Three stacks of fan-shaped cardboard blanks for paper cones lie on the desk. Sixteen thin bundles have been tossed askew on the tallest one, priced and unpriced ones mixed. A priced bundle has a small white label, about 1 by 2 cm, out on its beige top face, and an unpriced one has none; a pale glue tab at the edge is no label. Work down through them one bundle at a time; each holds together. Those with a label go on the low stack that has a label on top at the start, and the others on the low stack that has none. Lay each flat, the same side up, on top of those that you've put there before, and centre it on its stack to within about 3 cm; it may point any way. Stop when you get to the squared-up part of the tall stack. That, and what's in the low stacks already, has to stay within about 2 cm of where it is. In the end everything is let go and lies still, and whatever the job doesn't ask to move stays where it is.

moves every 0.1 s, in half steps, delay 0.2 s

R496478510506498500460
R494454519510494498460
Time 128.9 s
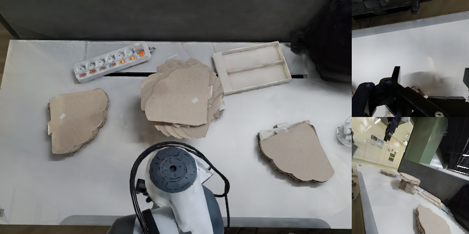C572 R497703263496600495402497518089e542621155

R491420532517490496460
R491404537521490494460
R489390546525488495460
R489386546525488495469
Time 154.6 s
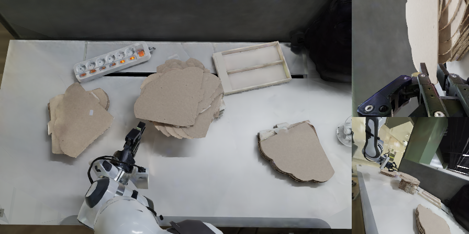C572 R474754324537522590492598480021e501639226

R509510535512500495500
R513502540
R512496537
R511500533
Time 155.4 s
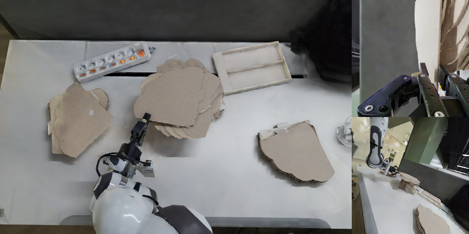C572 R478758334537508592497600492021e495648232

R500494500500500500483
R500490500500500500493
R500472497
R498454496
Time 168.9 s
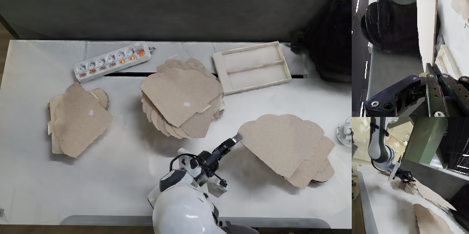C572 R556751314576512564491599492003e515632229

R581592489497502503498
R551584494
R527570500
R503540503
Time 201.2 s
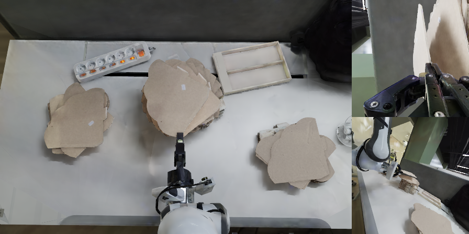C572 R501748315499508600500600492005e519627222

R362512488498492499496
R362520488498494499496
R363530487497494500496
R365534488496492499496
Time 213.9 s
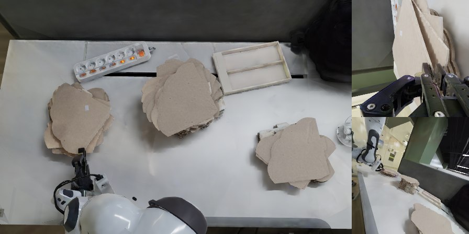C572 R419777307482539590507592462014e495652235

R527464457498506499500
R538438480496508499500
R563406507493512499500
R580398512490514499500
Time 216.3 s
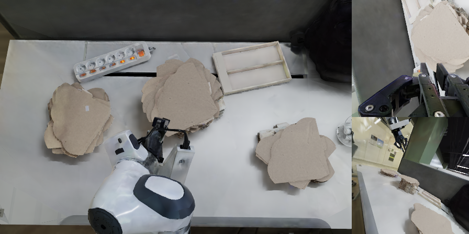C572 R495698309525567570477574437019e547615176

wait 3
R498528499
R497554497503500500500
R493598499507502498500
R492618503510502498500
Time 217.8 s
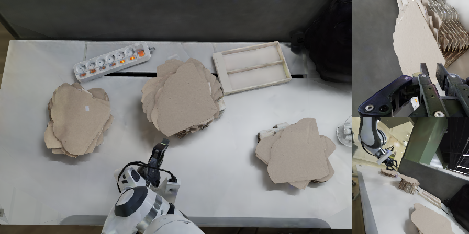C572 R494752309534542584485591461019e523623216

R498504511513498498500
R500500503
hold
hold
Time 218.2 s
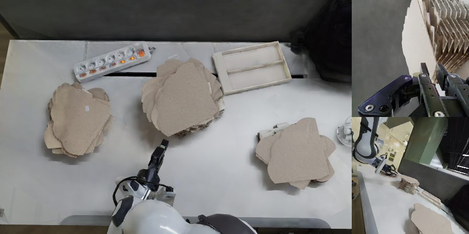C572 R493759311536526590491597476019e513633228

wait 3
R502512504510500495500
R503522505521500491500
R504534511525500490500
R504532520522500493500
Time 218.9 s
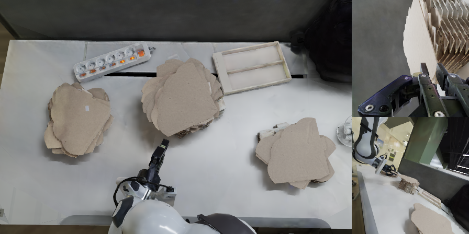C572 R494760311536522591492598480019e511634229

R509510535511502496500
R514502539
R511498536
R512500532
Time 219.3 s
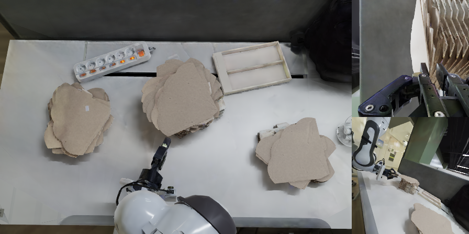C572 R495764316537509592497600492019e504644237

R505502515
R499502504
R496502499500500500481
R498500499501500498481
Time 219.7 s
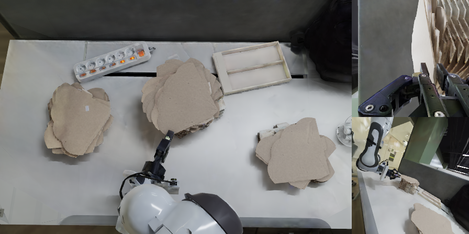C572 R497764321537509592496600492019e506644238

R500496500501500498485
R500492500500500500495
R500474497
R498454496
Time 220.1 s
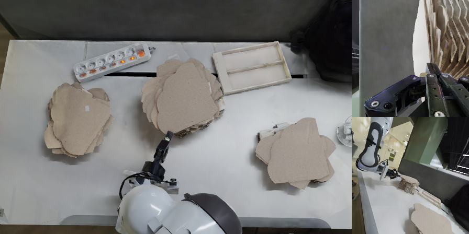C572 R497763320537508593497600492003e506643237

R499446492
R498452490
R501476493
R501492498
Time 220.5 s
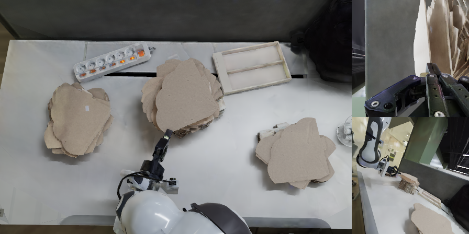C572 R497755320537509593496600492003e509638233

R502504501
hold
hold
hold
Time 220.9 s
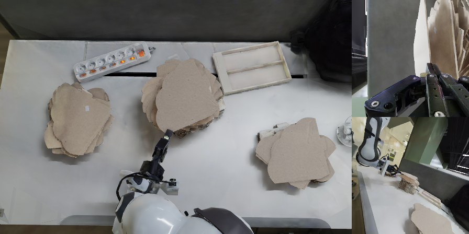C572 R497753319537509593497600492002e511636231

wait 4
R528498490500504500498
R555498479500510500498
R598498464500518500498
R616498458500520500498
R630502451500522500498
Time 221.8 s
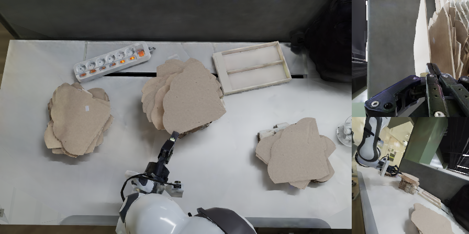C572 R504753317542509590496600492003e512635231

R631506450500524500498
R631510450499524502498
R629514453500522503498
R631520453500522503498
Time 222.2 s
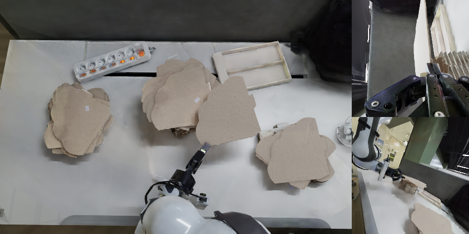C572 R531754307556509582496600492003e517632231

R629522453497524503498
R626528453496524505498
R627528454496522505498
R622542458496520505498
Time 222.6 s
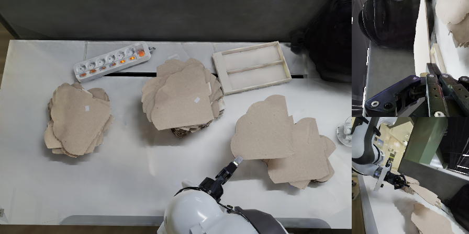C572 R558758297570511571493599492003e522633234

R614552461498520506498
R574560477499512504498
R539560489497506503498
R510544498
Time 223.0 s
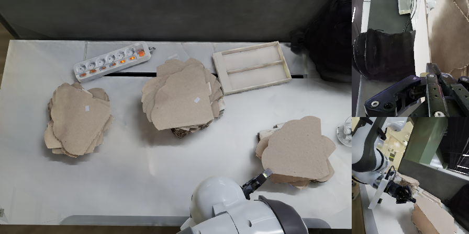C572 R582767288579515559489599491003e527637241

R506524500
R503506500
R501500498
hold
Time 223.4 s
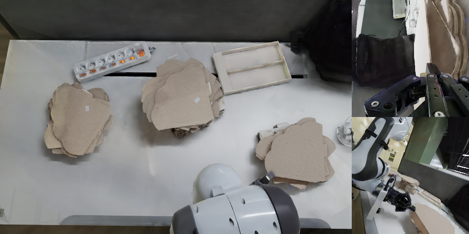C572 R585775288580516558487599490003e527644248

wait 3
R510490501
R520482504
R522494506
R519514506
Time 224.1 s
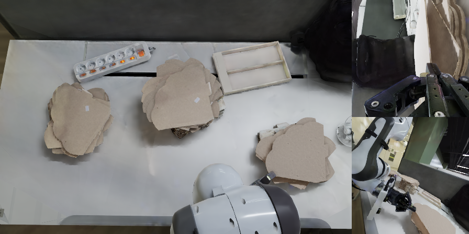C572 R586774288580516558488599491003e527644248

R509518502
R503508503
hold
hold
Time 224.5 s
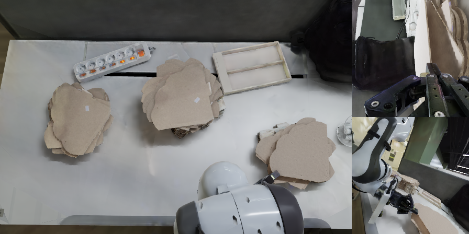C572 R589775288580516557487599490003e529644249

hold
hold
hold
R500506500496500507514
R502510501491500513508
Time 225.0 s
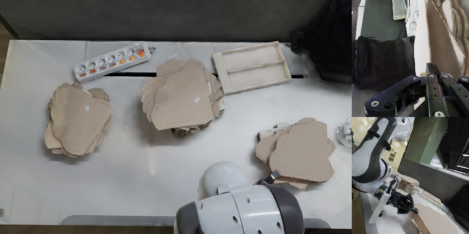C572 R589775289580516558487599490002e529643248

R504514501485500524509
R506518502481500528500
R501516498482500524500
R498510499488500514500
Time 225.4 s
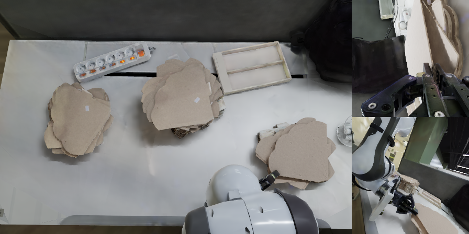C572 R589777289577530556476596483013e533639245

R475504483495500506500
R460498473
R452468482499498502500
R455444500499494502500
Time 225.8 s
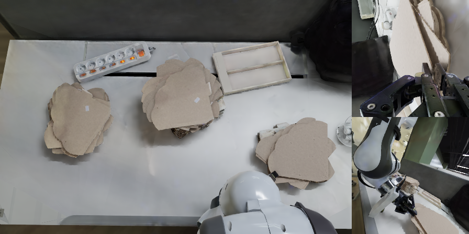C572 R587779287574541553467591476014e537633239

R448414521496490505500
R434400530493486508500
R419392535493482508500
R420396534493482508500
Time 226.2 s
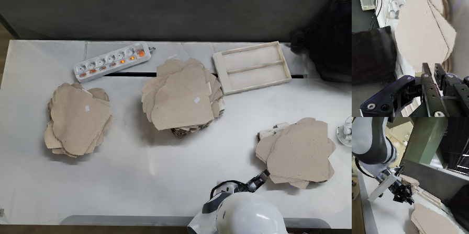C572 R576766289570543557467590472014e538624223

R417404531493482508500
R413406533491482508500
R409408532491482508505
R406410532491482508505
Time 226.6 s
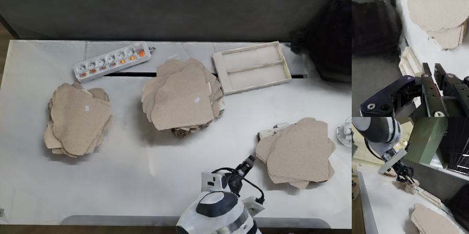C572 R559745296558550564466587464014e543615195

R401416528490482505500
R398416525490482505500
R394420521490482505500
R392422520489482506500
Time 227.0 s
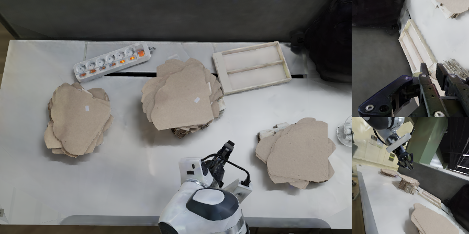C572 R538726303546556569469583454019e548615179

R389428517489482506500
R385430516490482505500
R392438512490484502500
R396446510490486502500
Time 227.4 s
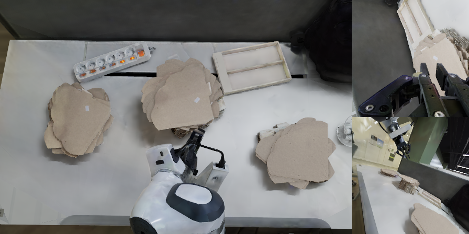C572 R515710307534562571473579444019e550616175

R421462508492490503500
R445474505495494503500
R477492502
R492498501
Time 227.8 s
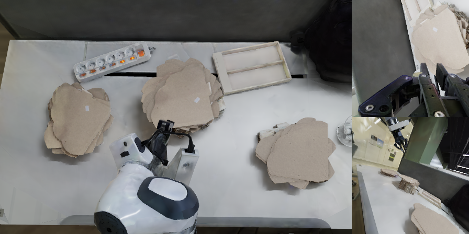C572 R497700309526566570477575438019e550615178

hold
hold
hold
R493528502501500498500
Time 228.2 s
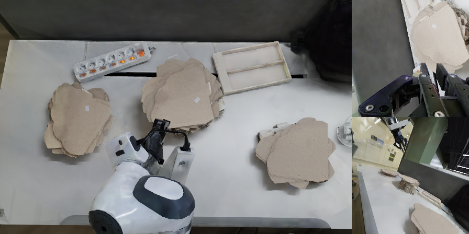C572 R495699309525567570477574437019e549615179

R486552504505500497500
R478594507512502495500
R474612512517502496500
R471626512518502495500
R471626515521502494500
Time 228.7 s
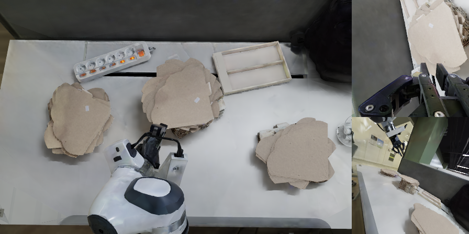C572 R492712309528563573479578441019e543615186

R473622519526502491500
R473626519528500490500
R477618523530500489500
R482610527532500491500
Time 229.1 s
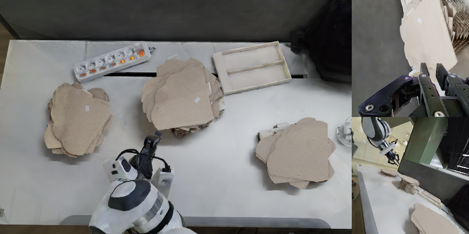C572 R488739311532549581483587454019e527619207

R492578525529500491500
R496552520524500491500
R497514513514500496500
R496502505
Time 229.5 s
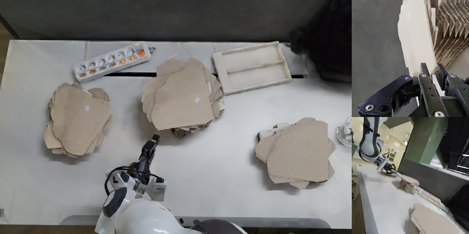C572 R486759315535529589490596472019e510633226

hold
hold
hold
hold
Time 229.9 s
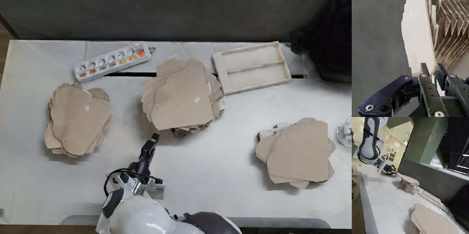C572 R485760317536525590491597476019e507636229

R500510503508500497500
R503522505519500493500
R504532514525500490500
R503532521524500491500
R509510535513500498500
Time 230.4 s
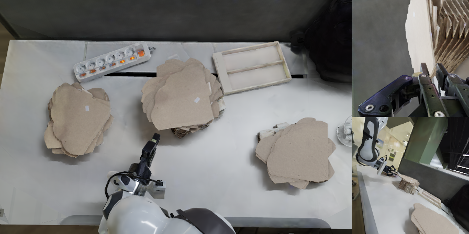C572 R486763317536517592494599484019e504640231

R513500540
R514496536
R511500533
R505504515
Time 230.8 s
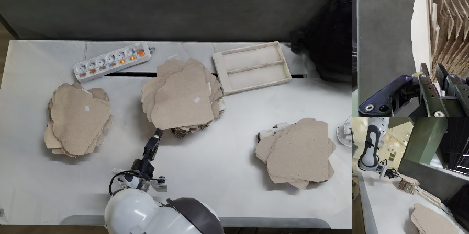C572 R488765323536509593496600492019e499647235

R500504506
R498500499498500499481
R497498500500500500481
R498494499500500500485
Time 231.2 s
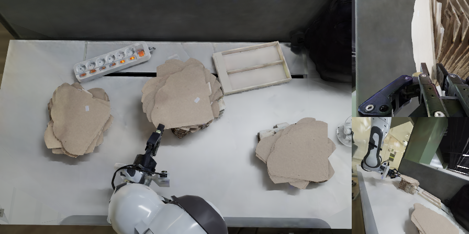C572 R489765327536509593497600492017e501647236

R500492500500500500495
R500474497500500500495
R498456496500500500495
R498446490
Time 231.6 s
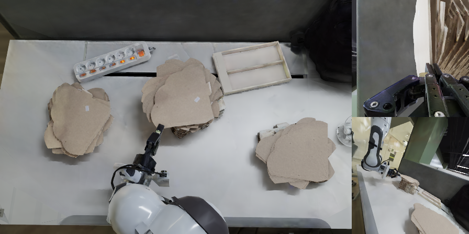C572 R489763327536509593497600492005e501646235

R499452489
R501478493
R501496498
R500504500
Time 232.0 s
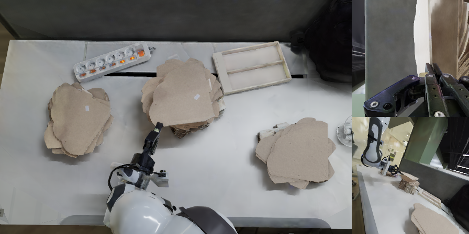C572 R489754325536509593497600492005e505640231

hold
hold
hold
hold
